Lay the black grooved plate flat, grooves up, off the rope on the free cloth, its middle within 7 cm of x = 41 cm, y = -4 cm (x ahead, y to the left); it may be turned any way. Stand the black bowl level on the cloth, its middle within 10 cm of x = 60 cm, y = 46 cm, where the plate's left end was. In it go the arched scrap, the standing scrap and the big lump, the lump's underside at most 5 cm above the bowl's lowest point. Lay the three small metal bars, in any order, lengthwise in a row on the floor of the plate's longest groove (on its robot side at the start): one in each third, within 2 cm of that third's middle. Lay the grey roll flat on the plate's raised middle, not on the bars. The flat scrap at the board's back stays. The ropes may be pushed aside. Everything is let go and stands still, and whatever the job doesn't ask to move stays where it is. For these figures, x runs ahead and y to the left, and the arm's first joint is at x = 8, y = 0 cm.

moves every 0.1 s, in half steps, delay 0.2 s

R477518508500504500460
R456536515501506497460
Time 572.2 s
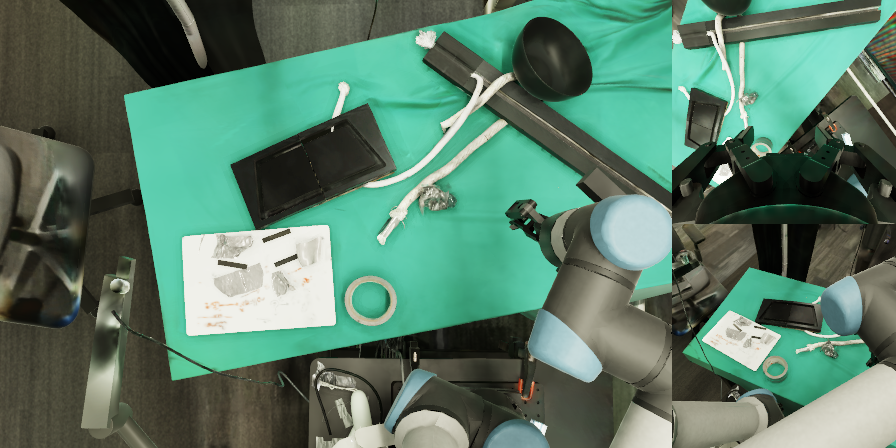C584 R576730268500600501572501431085

R421566528501512497460
R403580534500514496460
R388594538499516498466
R387596536498516496475
R387598536500516496490
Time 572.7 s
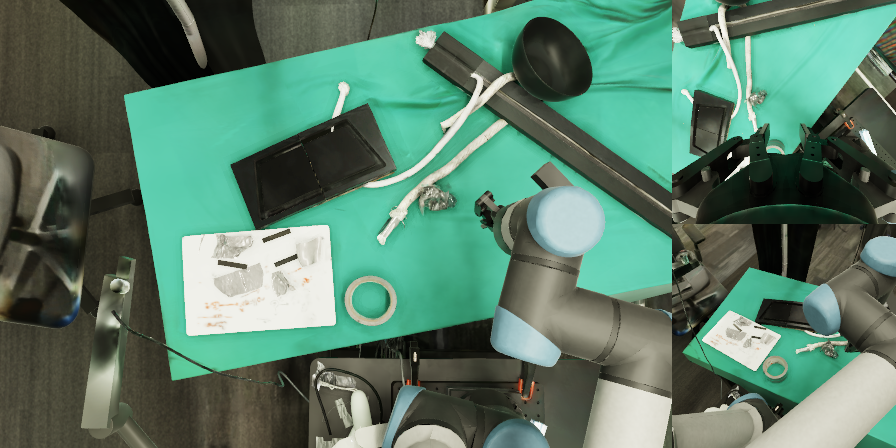C584 R561741274502600503567501426035

R387598536500516496500
R387598536500516496500
R387598536498516496500
R387598536500516496500
R387596536500516496500
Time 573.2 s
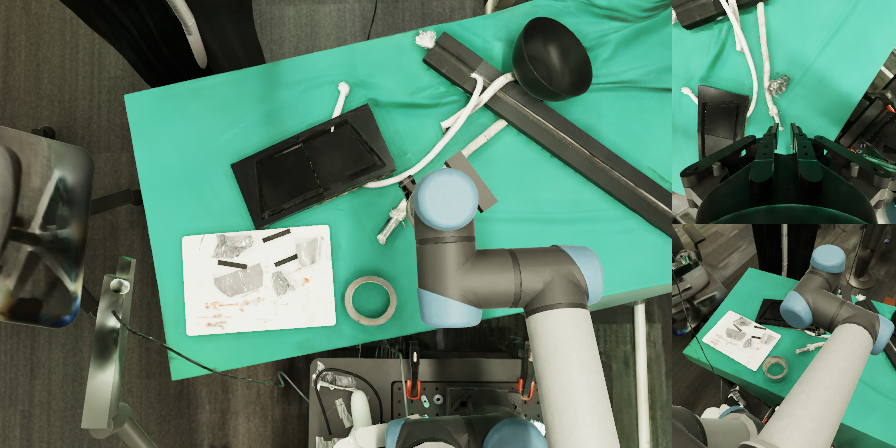C584 R536762283505600503557500418018

R387596536500518496500
R388596538500518496500
R390594537500516496500
R392590536500514496500
R414572529499512498500
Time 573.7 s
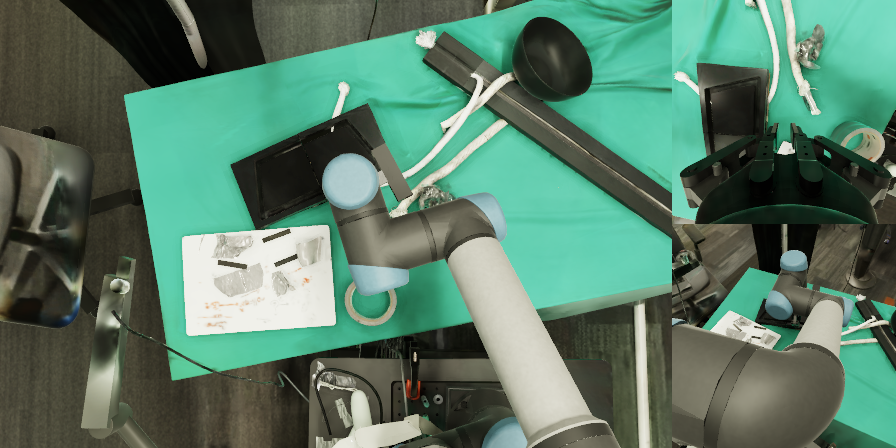C584 R510783292509600503545499411018

R437556521499510498500
R471530508
R487514501
R501504497
hold
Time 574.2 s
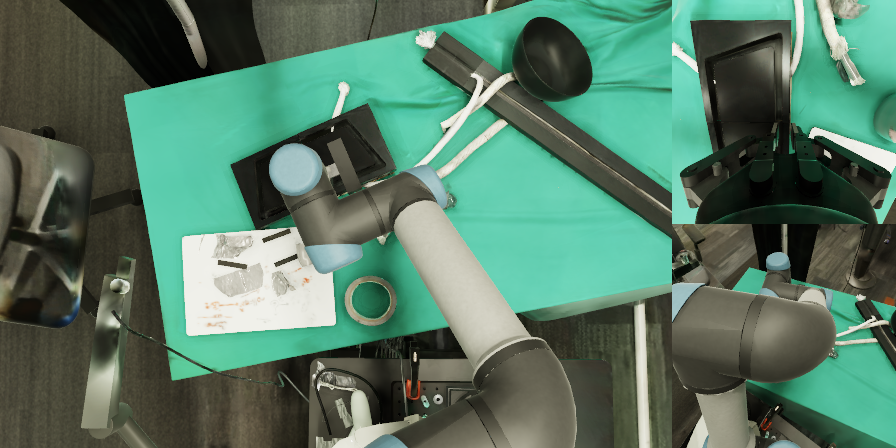C584 R494796297510599503538499408018

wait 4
R505512496
R508520494499502498500
R507524495
R505520498
R502518499
R502518499
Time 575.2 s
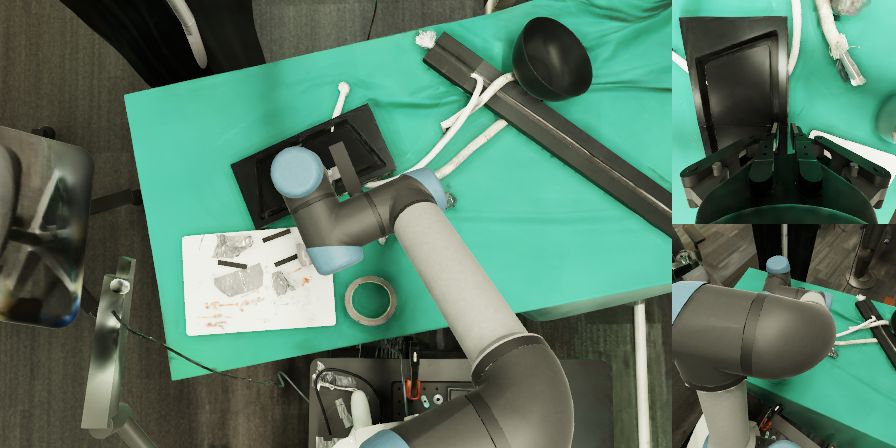C584 R495799297511599502538498407018

R503518501
R504518500
R503510501
R502506499
hold
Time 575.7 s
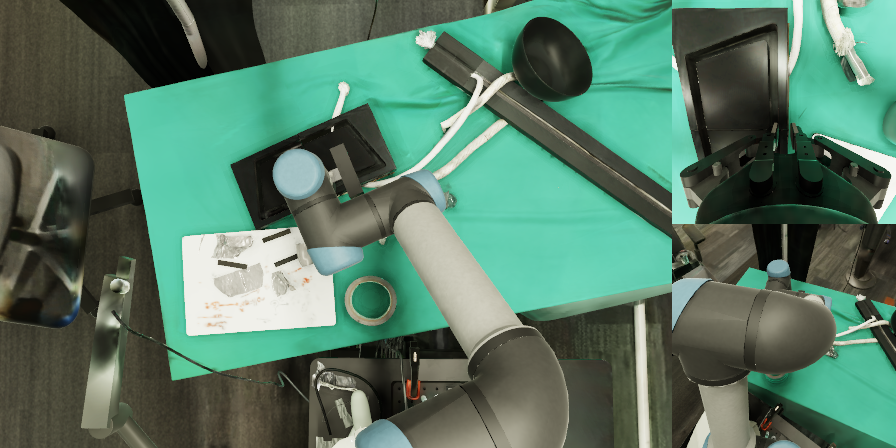C584 R496803297511599502538498407018

hold
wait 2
R500500500500500500482
R500500500500500500482
R500500500500500500483
R500500500500500500488
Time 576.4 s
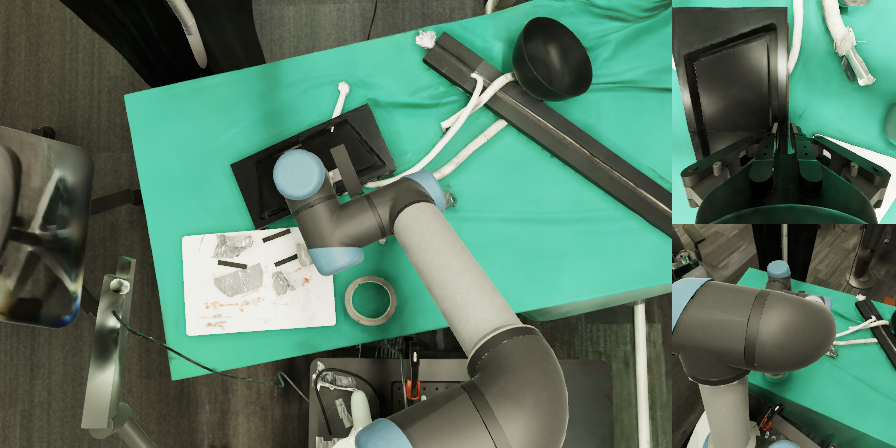C584 R496803297511599502538498407015

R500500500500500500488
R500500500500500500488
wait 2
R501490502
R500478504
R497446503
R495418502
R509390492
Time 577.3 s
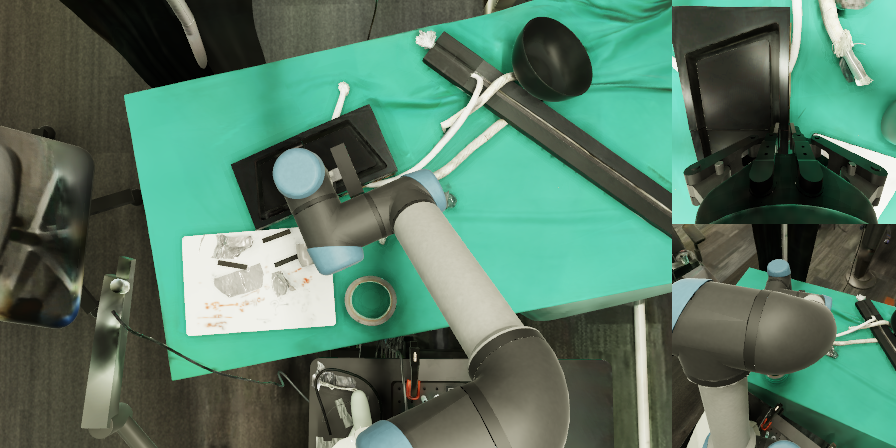C584 R496801297511599502538497407012

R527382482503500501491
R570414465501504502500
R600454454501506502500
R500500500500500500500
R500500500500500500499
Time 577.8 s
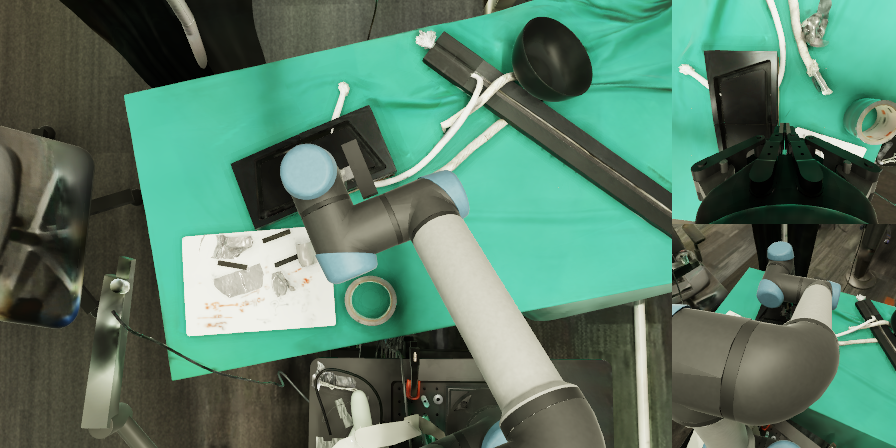C584 R503782292511599501536497407001

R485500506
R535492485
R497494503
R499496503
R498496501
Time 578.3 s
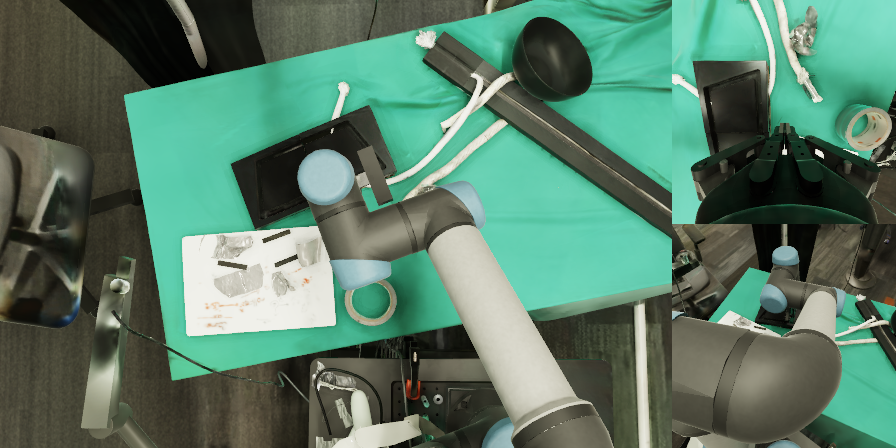C584 R506782291511599501536496407001

R484512509503500501517
R471528515503500501517
R453550523502500499516
R444558527502500499500
R448554525
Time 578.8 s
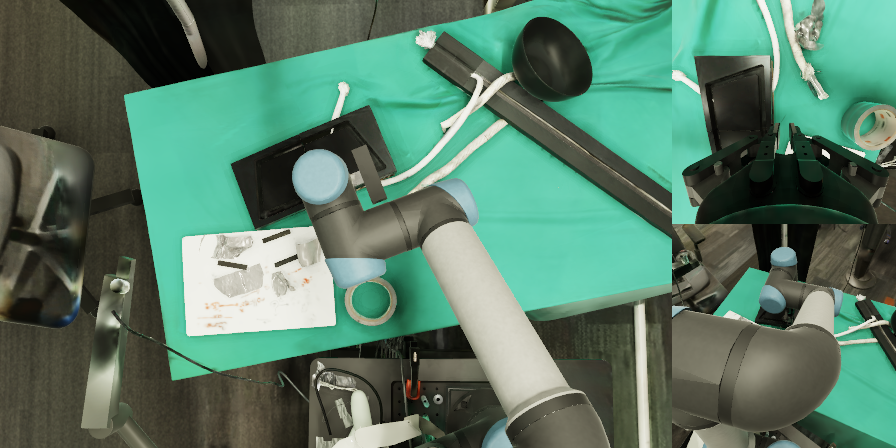C584 R503785292511599502536497407016

R459544520504500498500
R479524511
R490510507
hold
hold
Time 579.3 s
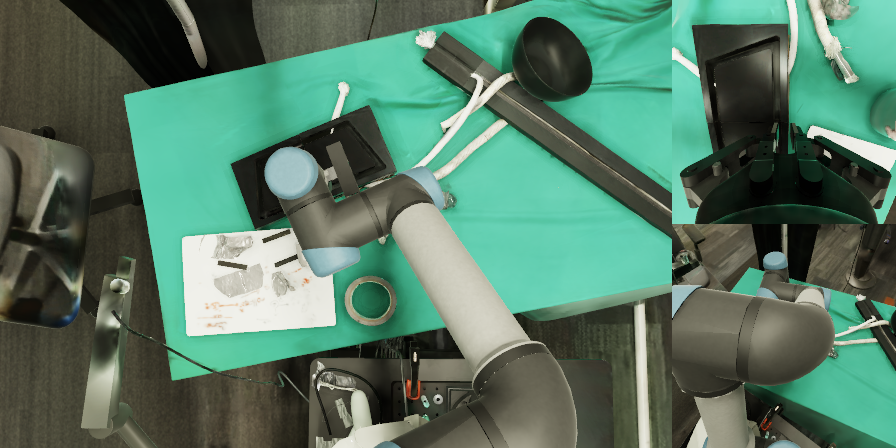C584 R494795296512599503536499407018

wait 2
R504514498499500503500
R507528497
R507532497
R504524498
R504520498
R504520498
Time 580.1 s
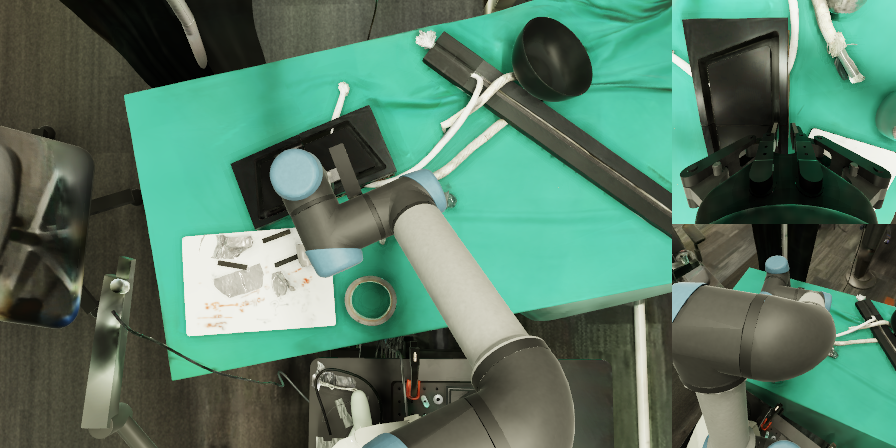C584 R495798296511599503536499407018

R504520498
R504520498
R504514498
R504508498
R504502498
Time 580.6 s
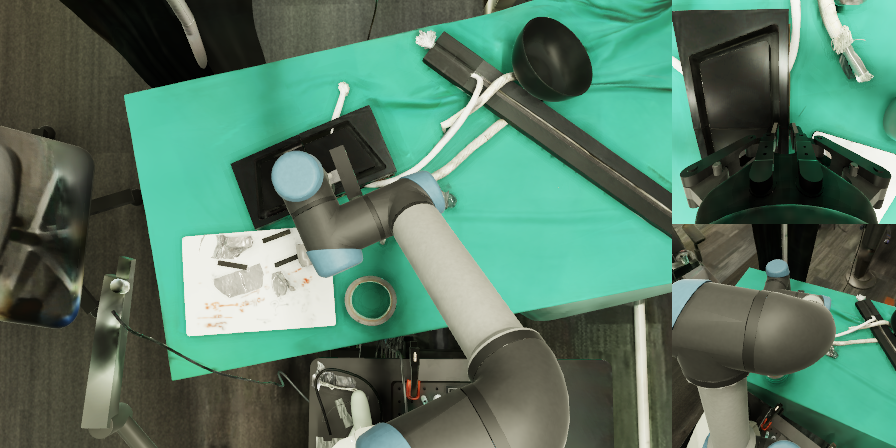C584 R495802296511599503536499407018

hold
hold
hold
hold
R500500500498500501482
R500500500498500501482
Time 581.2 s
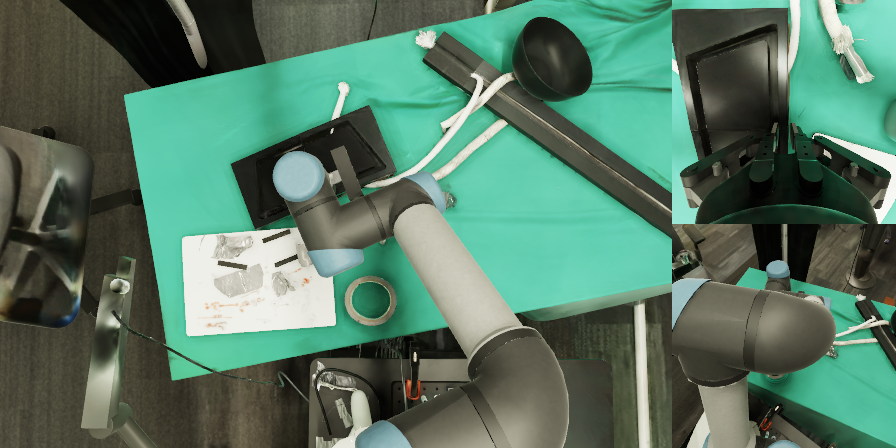C584 R496803296511599503536499407018

R500500500498500501484
R500500500500500500488
R500500500500500500488
R500500500500500500488
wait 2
R498494501
R499490503
R498482505
R498476505
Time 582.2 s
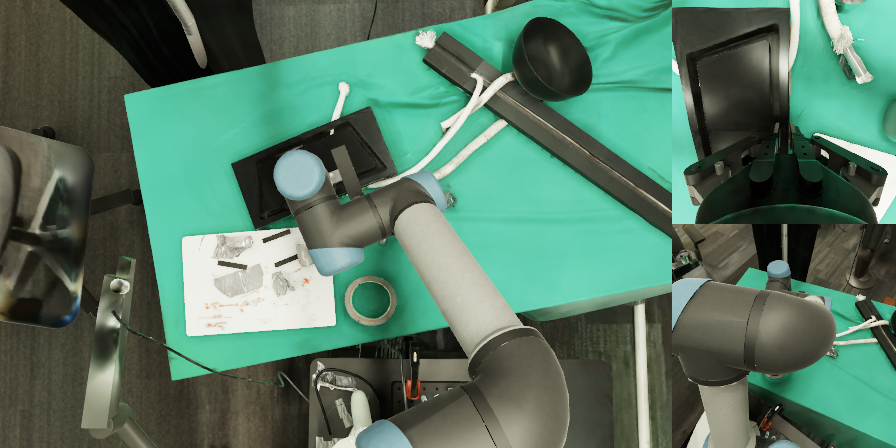C584 R496803296511599502536498407012

R496466506
R495460504
R495436502
R494418501
R520404487
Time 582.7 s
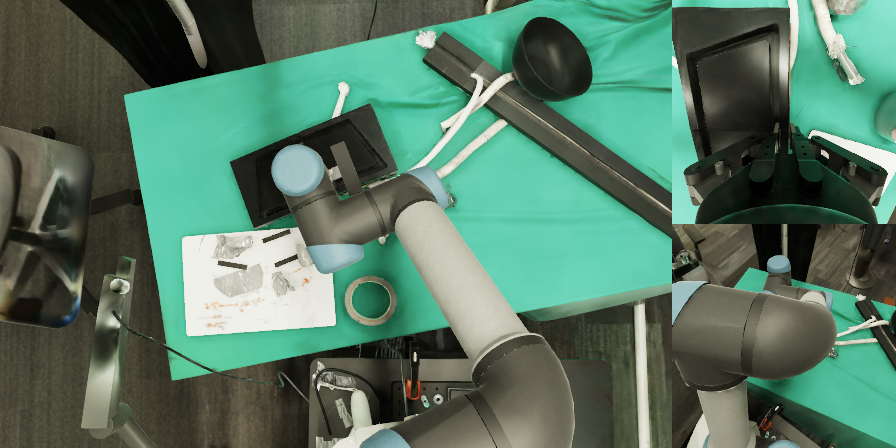C584 R496798296511599501536497407012

R547404473503502501490
R587436455503504503490
R605468450502506504490
R620492445502506504490
R619492448502506504490
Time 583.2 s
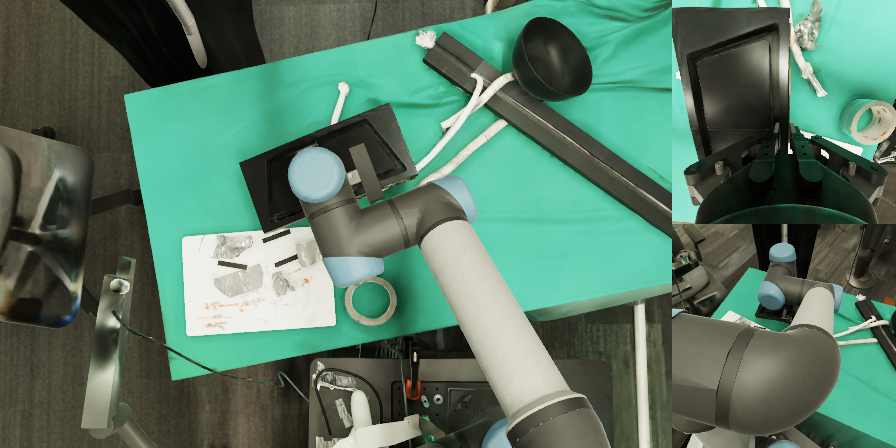C584 R503781292511599501535497406012

R620494445503506503490
R620494445503506503490
R620494445
R619494448501504502490
R618496446501506502490
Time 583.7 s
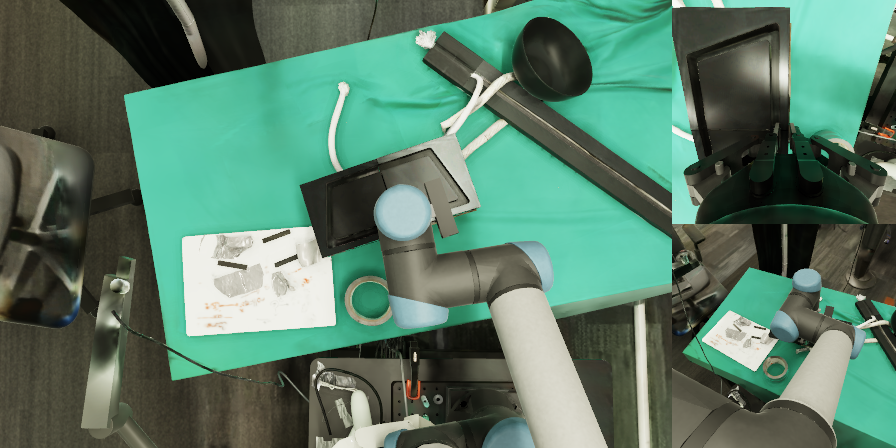C584 R533781277509600501530499405012

R620496445502506504490
R620496445502506504490
R620496445502506504490
R620496445501506502490
R619498443503506501490
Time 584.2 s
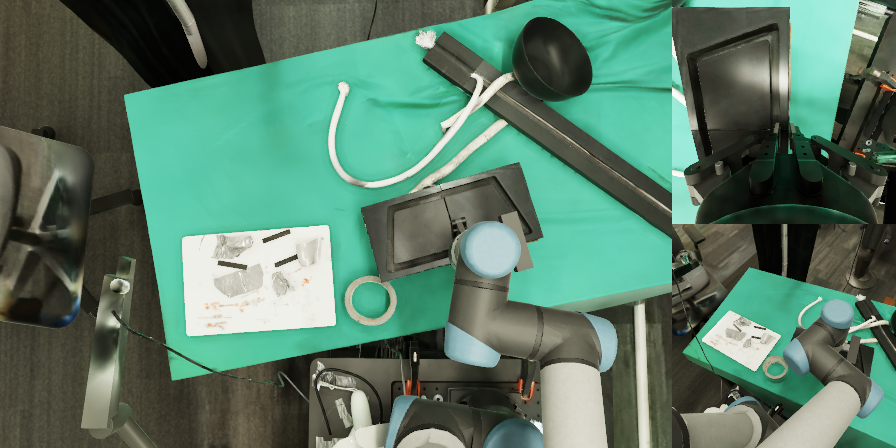C584 R561781265506600501526499403012

R618508446501504502490
R615522448501506502490
R581554465
R547580482
R514580496
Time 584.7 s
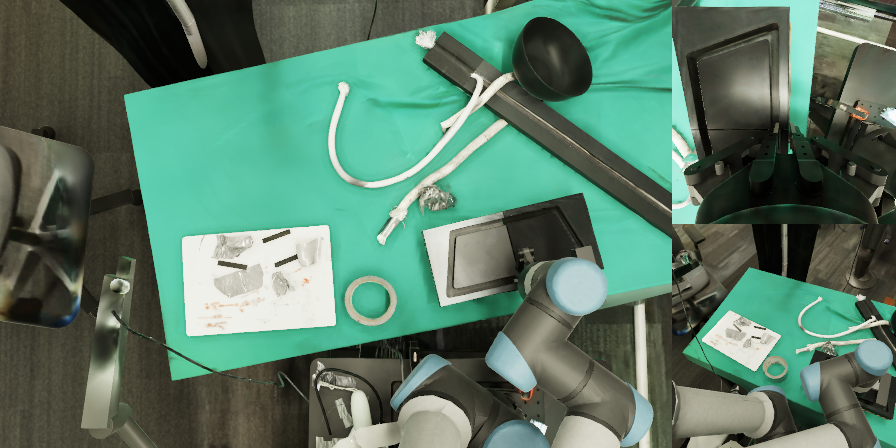C584 R585782254505600500522499402012

R508562499
R503538501
R503528501
R501514502
R501506502
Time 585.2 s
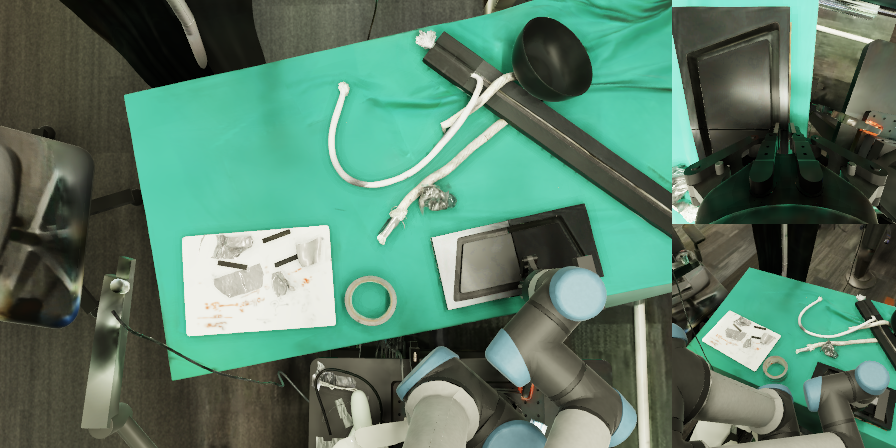C584 R591798251505600501521500402012

hold
hold
hold
R501498502502500499514
R500498500502500499505
R500498500500500500505
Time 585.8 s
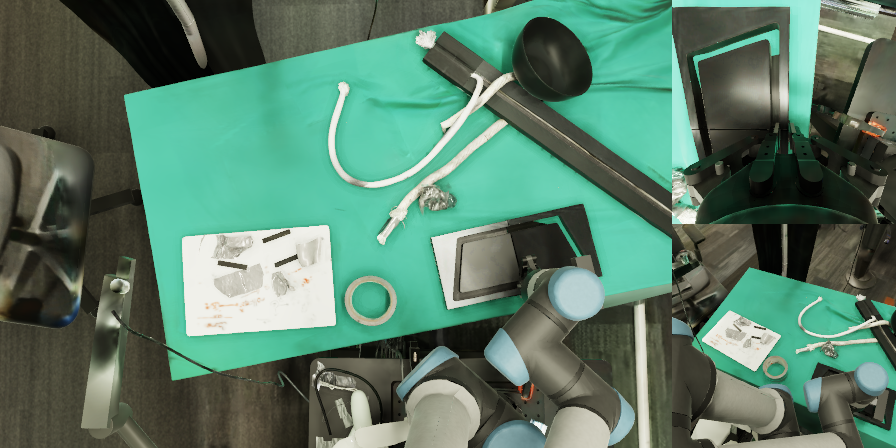C584 R591799251505600501521500402012

hold
hold
hold
hold
R498484501
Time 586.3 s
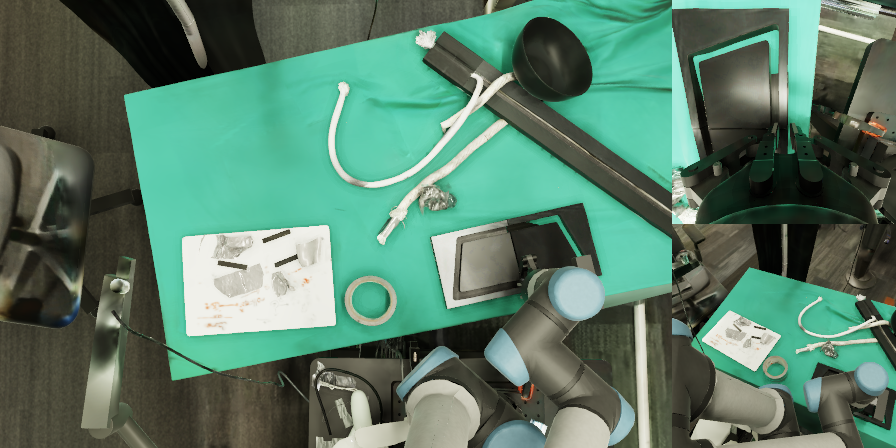C584 R591799251505600501521500402017

R497466499
R505446526500498504517
R514440553500496509517
R528442599501494517516
R536450622499492522500
R540458642499492527500
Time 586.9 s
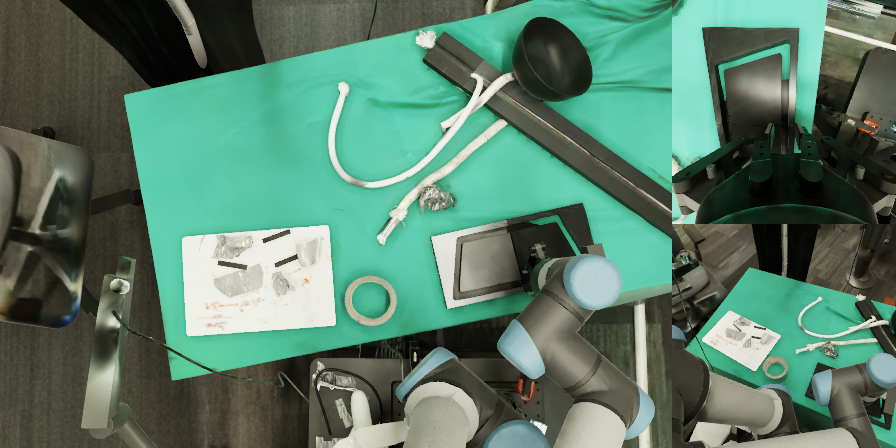C584 R593790257501600501522501403032

R540462642498492525500
R541466644500492524500
R543468643498490525500
R543472643499490527500
R543474643499490527500
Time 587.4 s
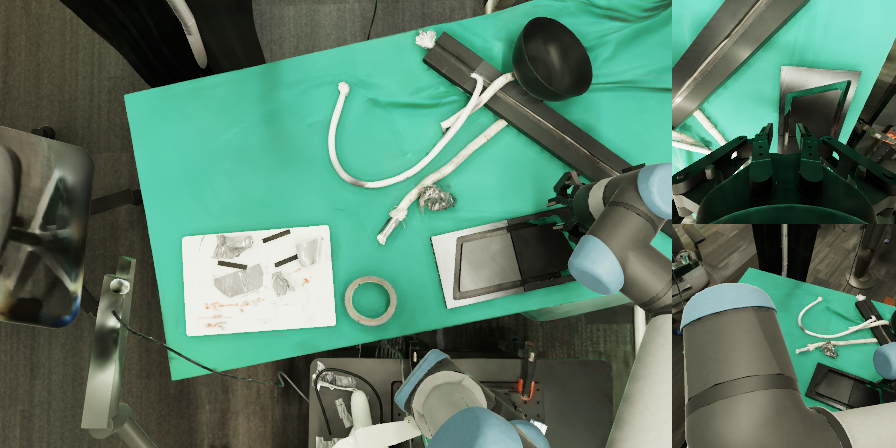C584 R602780289482598500528505404034

R541480644499490527500
R542482645499490527500
R541488644498492525500
R542490641498492525500
R534496614498492520500
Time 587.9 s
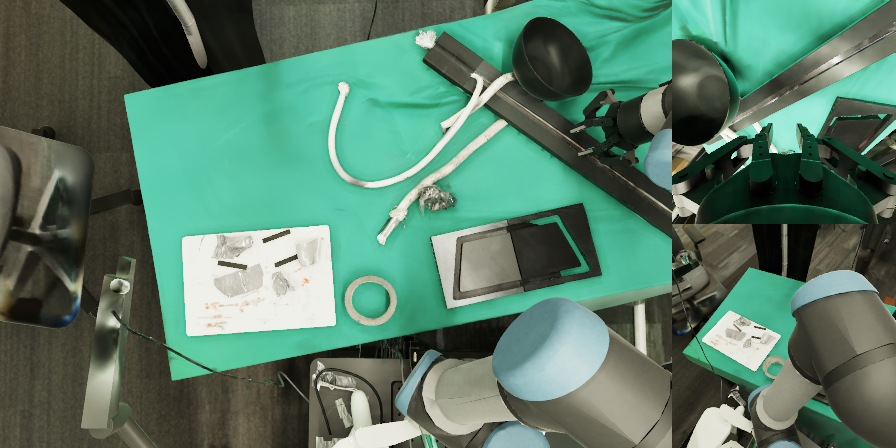C584 R611775318464593497533510406034

R526498589498494516500
R510500544500496509500
R504502520
R498504501
hold
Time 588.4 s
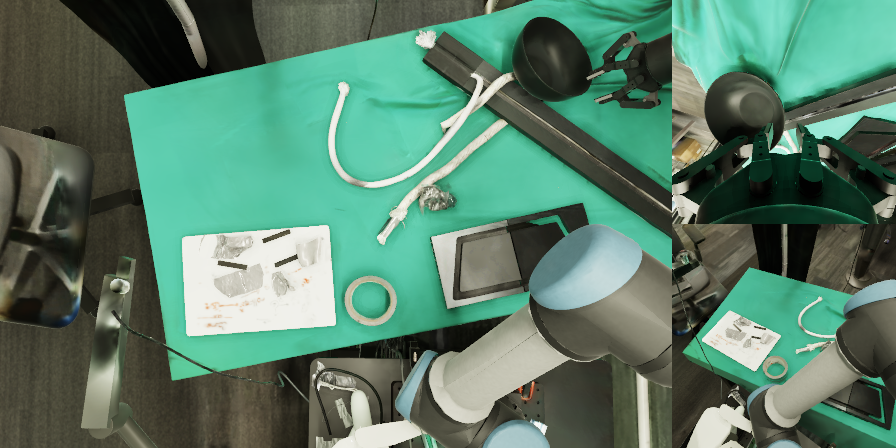C584 R618773342451587494536514408034

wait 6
R489518500500500496500
R478534501499500494500
R473542499499500494500
R478536499
R481532497
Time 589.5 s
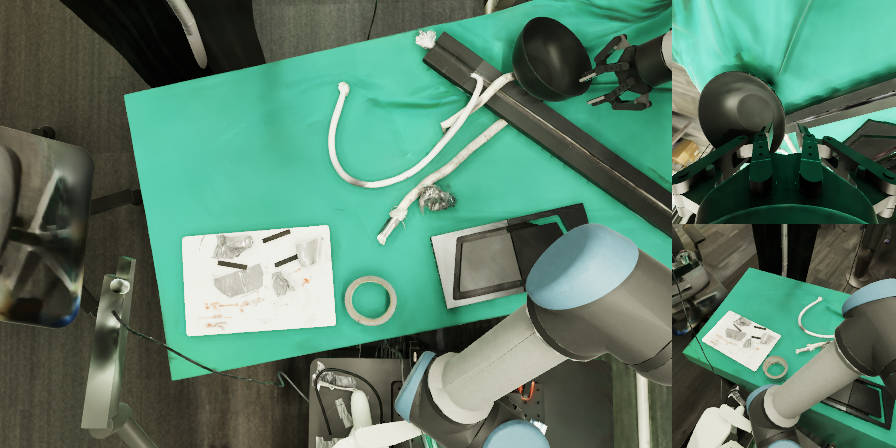C584 R616777342452588493537513408034

R483530496
R488520497
R495510498
hold
hold
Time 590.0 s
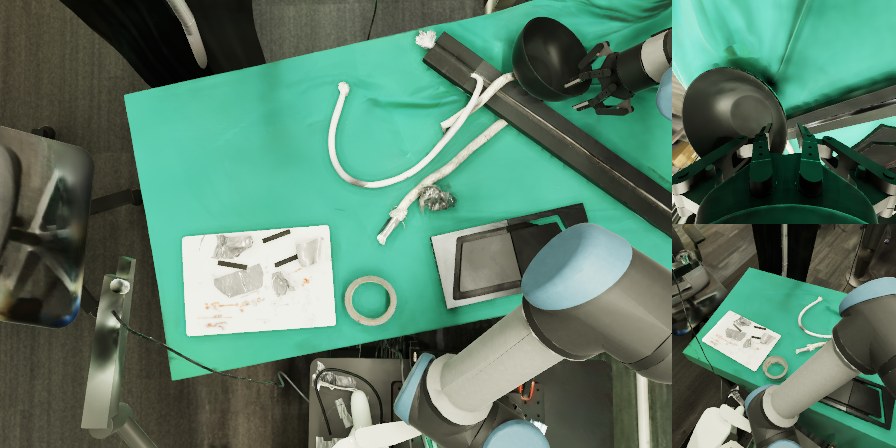C584 R612784342453588493537513408034

hold
R499502498500500500466
R499500498500500500466
R499500498500500500468
R500498500499500498484
hold
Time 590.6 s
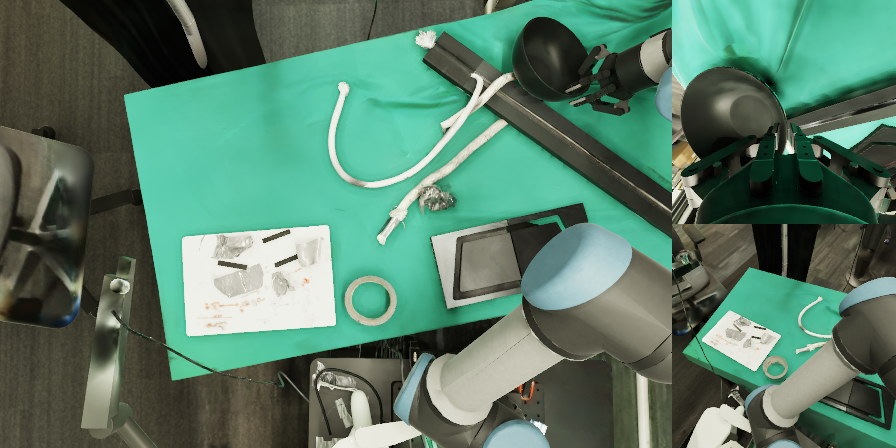C584 R612784342453588493537513408010

hold
hold
hold
R505482502
R509466505
R510434507
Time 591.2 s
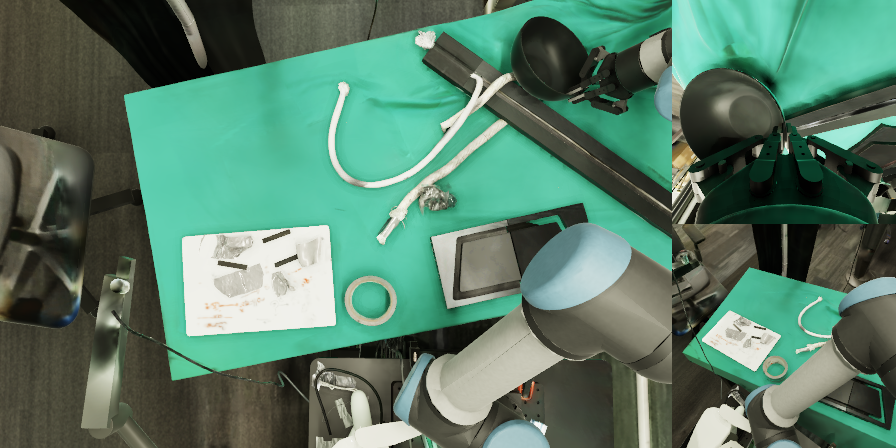C584 R612784342454588493537512408005

R508414509
R458422494505500496496
R409448481509500490496
R367478464510500487496
R365490465509500485496
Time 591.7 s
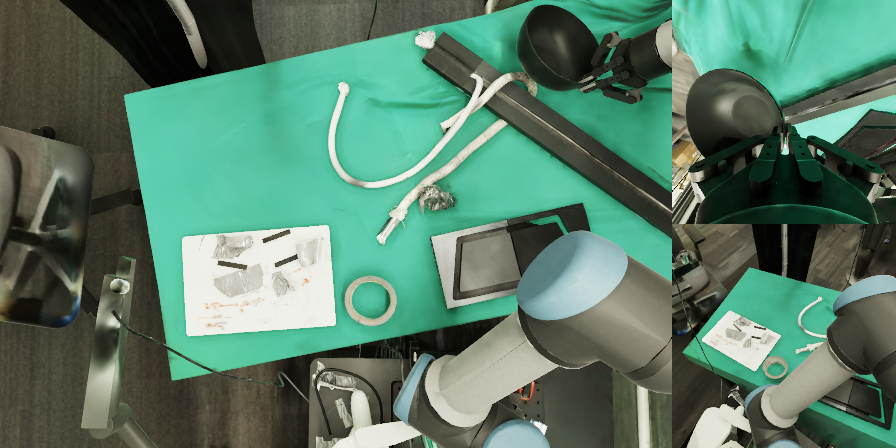C584 R609771342455589494537512408005

R363500462508500488496
R363500462508500488496
R362500460508500488496
R361500461510500487496
R361500461510502487496
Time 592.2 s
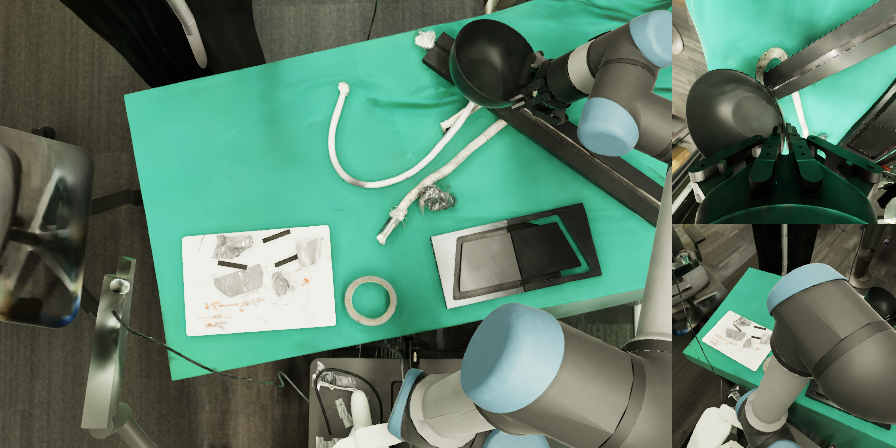C584 R578769333464593500538514409005

R363500462508502488496
R363500462507502486496
R363500462507500486496
R361500462508500488496
R363500462508500488496
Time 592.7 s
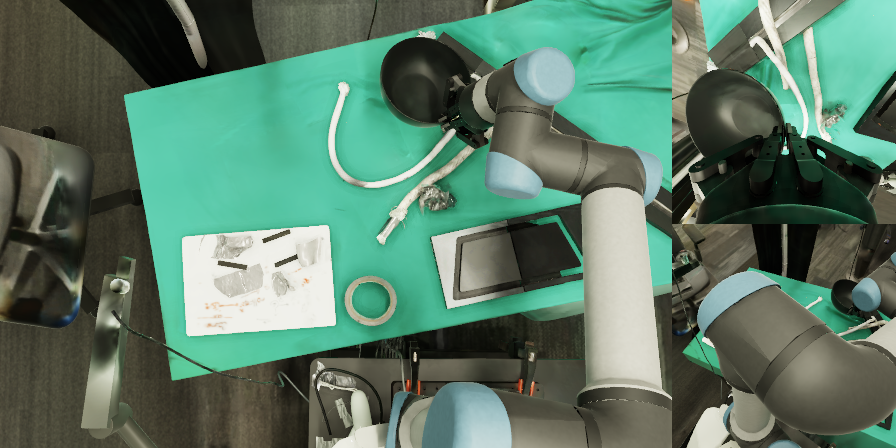C584 R547770325474596506539516409005

R363504462508500488496
R362506460510500487496
R363516462510500487496
R365524461508502488496
R366534463506502489496
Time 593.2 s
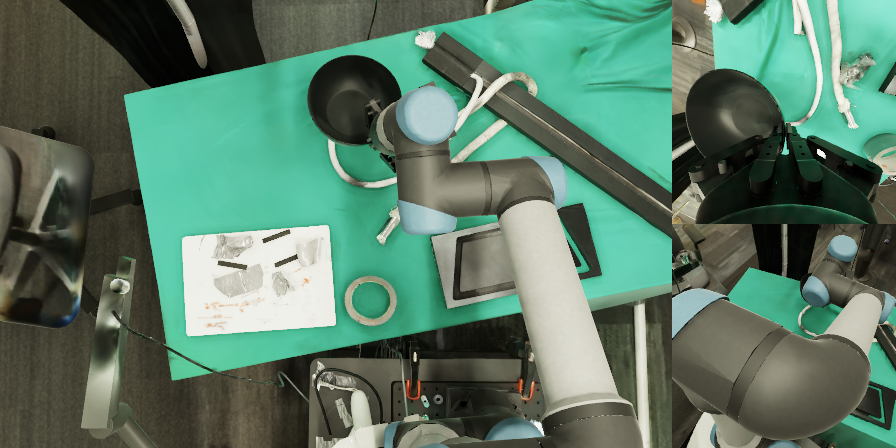C584 R515771316483598512541518411005

R366536463506500489496
R366538463508500488496
R367538464508500488496
R391562471507502490496
R416584478505500491496
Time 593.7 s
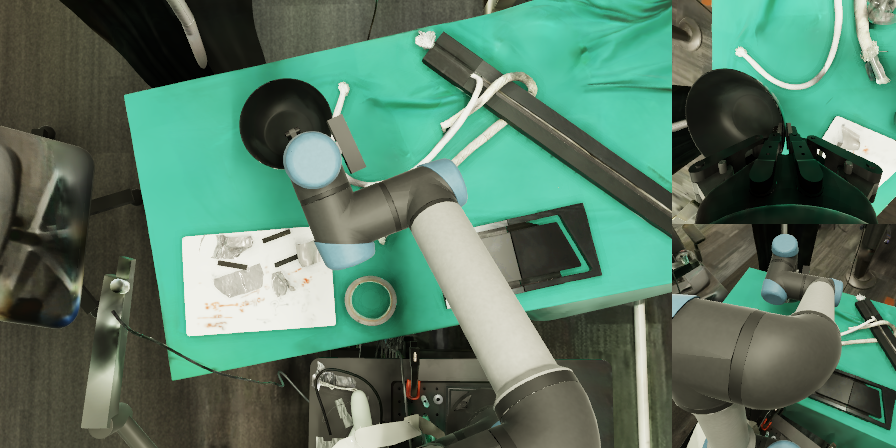C584 R485778307493598518543519412005

R460590489
R485578496
R503554503
R503538501
R501518502
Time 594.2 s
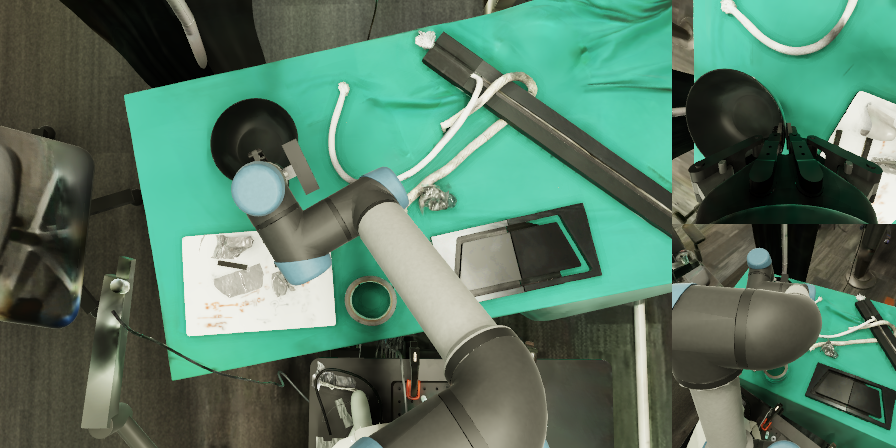C584 R471794303497598521543520412005

R500510500
R500506500
R500504500
R500504500
hold
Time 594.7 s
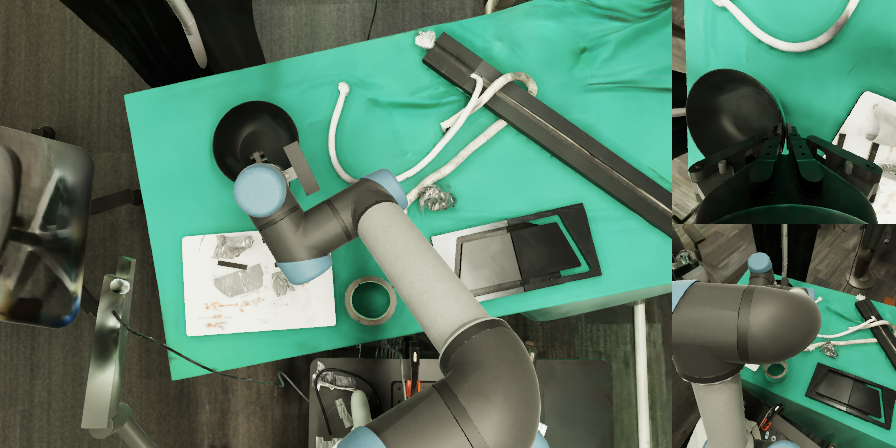C584 R472797303497598521543520412005

hold
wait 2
R501500502500500500518
R501500502500500500518
R500500500500500500518
R500500500500500500506
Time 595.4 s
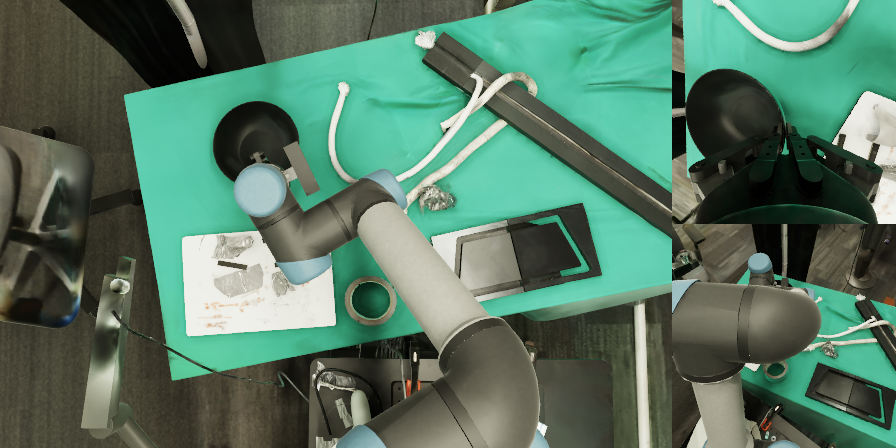C584 R472798303497598520543520412011

hold
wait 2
R501482497
R501466493
R507442475497502499540
R512430462497502499540
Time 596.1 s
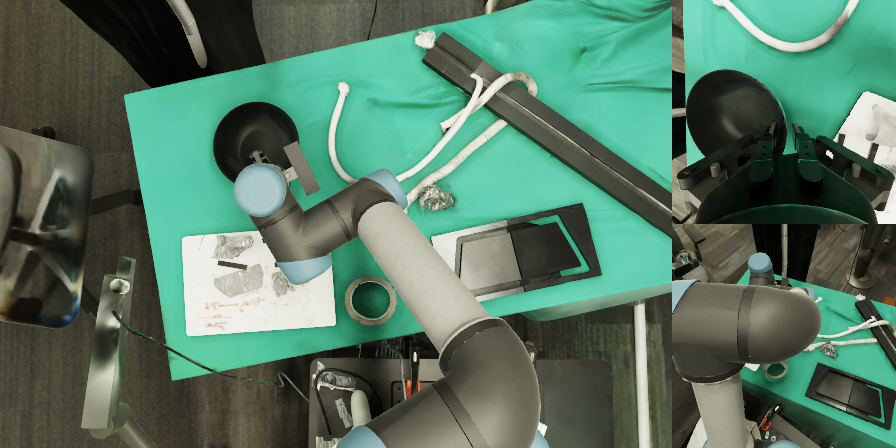C584 R472796303497598520543519412023

R532460423489506496540
R549504391482508493529
R559538371476510491517
R557540377479508492500
R544534402484506494500
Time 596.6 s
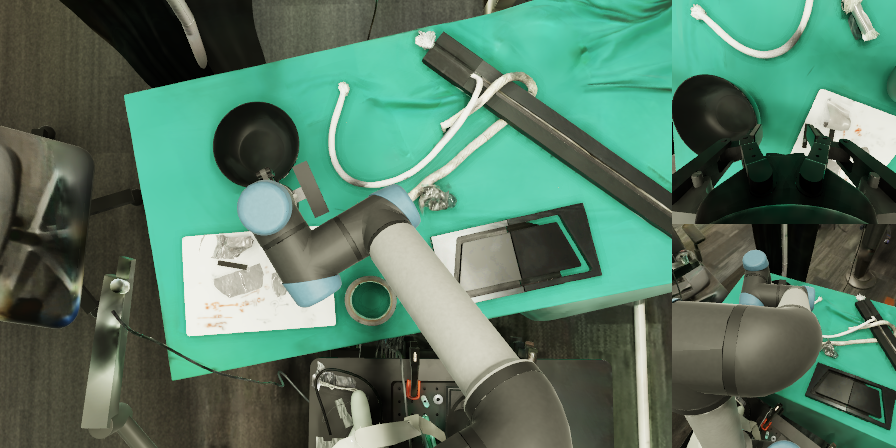C584 R478791288502599512540510409064

R534526424488506497500
R517512460493504499500
R507502482
R501496497
R499496498
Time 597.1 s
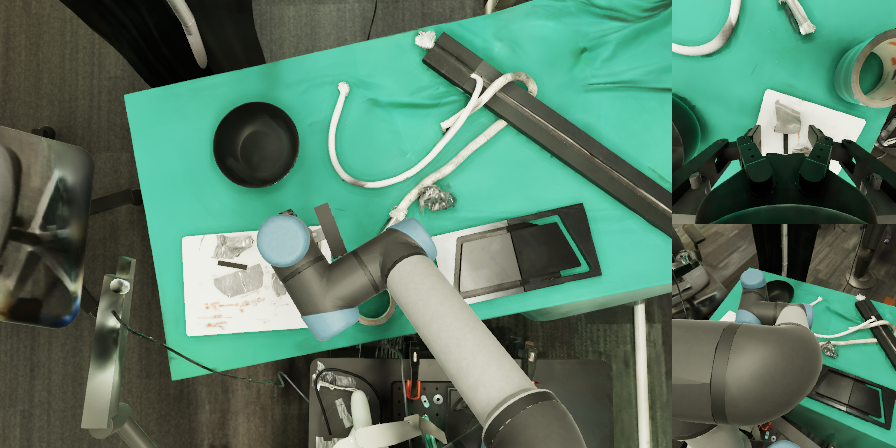C584 R487797270506600501536499407066

hold
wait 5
R505516498502508499500
R512530497502516499500
R512542497500514500500
R506542499
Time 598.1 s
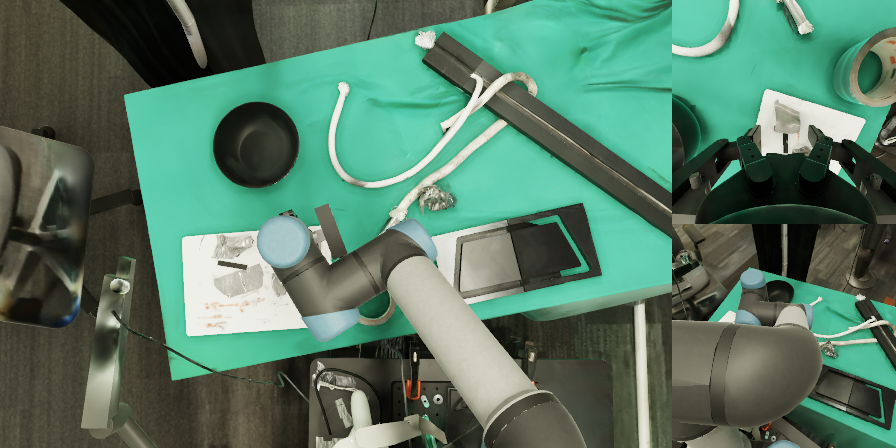C584 R487798270506600501534499406066

R504540500
R504538500
R504526500
R503514501
R503506501
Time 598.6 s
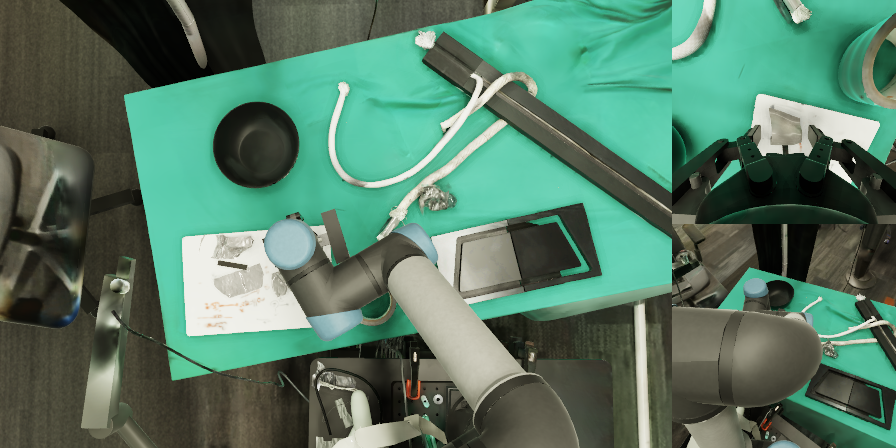C584 R488806270505600501530499404066

R502504499
R500504500
R501504502
hold
hold
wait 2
